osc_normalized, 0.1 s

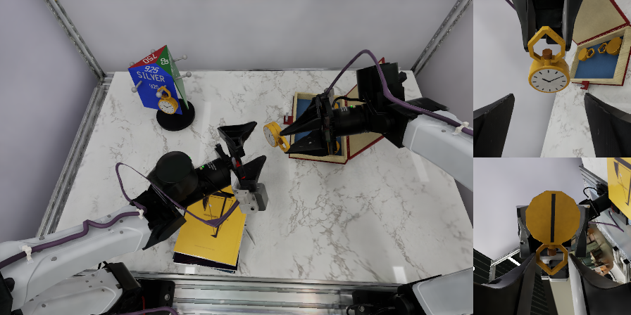R 287 -42 257, -3 96 -27, -44 -26 -86, 36. L 288 15 238, 51 -86 -1, -43 -25 -87, 80. Camera -3 24 704, 48 7 -87, 5 -100 -5

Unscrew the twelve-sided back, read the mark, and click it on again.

[0.000, 0.000, 0.000, 0.000, 0.000, 0.000, 0.48, 0.012, -0.020, 0.005, -0.005, 0.004, -0.003, -0.83]
